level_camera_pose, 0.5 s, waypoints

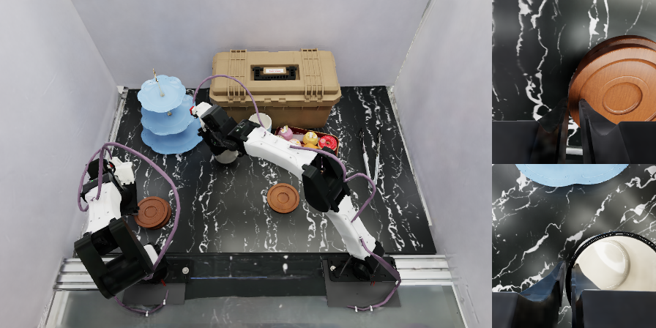R -134 832 564, -50 71 50, 70 0 71, 8. L -384 898 363, -4 95 32, 99 -1 16, 11. Camera 947, -2 86 51, 100 3 0
R466708391450571550570500571008 L404724341496595532599499516011

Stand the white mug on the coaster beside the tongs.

R466702391449569551571500571000 L404719341495594533599500515000
